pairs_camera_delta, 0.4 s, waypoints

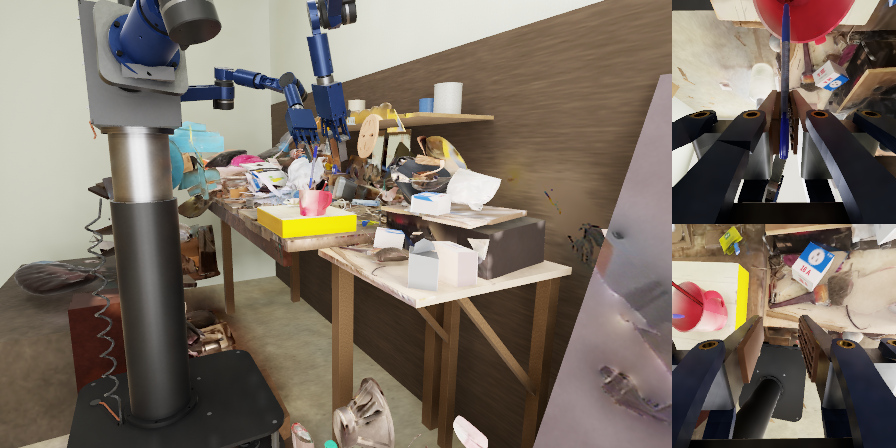R 8 -184 1051, 18 86 48, 51 34 -79, 29. L -73 -205 1223, 28 86 -43, 89 -7 44, 6. Camera 261, 0 -98 -18

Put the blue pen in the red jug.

R: position x=+0 y=+0 z=+0 grip=+1 | L: position x=-1 y=+16 z=+6 rotation rx=+0.2 ry=-0.1 rz=-0.1 grip=-6
